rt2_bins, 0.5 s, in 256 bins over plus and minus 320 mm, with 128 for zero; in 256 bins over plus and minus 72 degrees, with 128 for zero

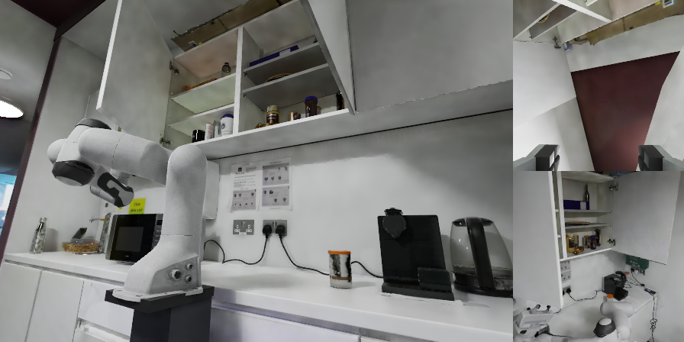R 93 497 559, -17 -57 80, -22 82 54, 59. Camera -517 -570 158, 82 51 25, 52 -85 3

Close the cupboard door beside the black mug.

0 122 145 151 106 130 131 57
